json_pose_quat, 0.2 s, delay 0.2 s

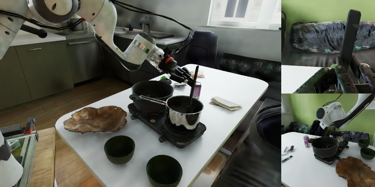R 770 50 263, 45 -80 -40, -87 -49 -1, 21. Camera 296 -521 567, 33 83 -45, 93 -37 0
{"arm": {"position": [0.770, 0.050, 0.263], "rotation": [0.275, 0.719, -0.427, 0.475], "gripper": 0.021}}

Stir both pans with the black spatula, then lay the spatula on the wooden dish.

{"arm": {"position": [0.771, 0.052, 0.264], "rotation": [0.277, 0.717, -0.425, 0.477], "gripper": 0.000}}
